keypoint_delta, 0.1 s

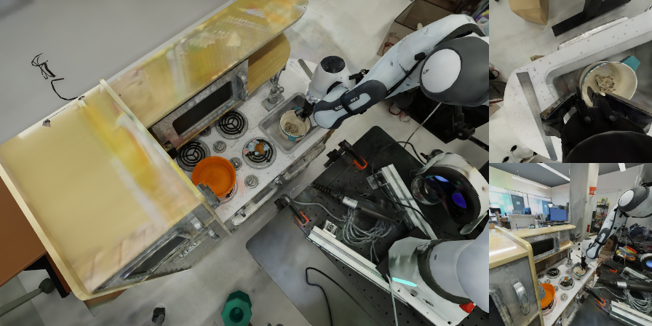R 259 980 536, 0 100 1, -93 1 -37, 24. Camera 973, 0 95 33, 100 0 0

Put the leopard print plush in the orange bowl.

R500487498497500498505500502
